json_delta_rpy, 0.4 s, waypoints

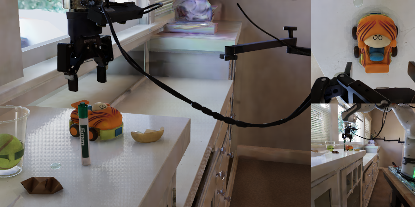R 563 -418 103, -2 1 -100, 63 77 -1, 88. Camera 510 564 354, -9 -95 -29, -100 10 0

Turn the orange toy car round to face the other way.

{"arm": {"position": {"x": 0.4, "y": 3.5, "z": -64.2}, "rotation": {"roll": -0.5, "pitch": -1.3, "yaw": 1.3}}}
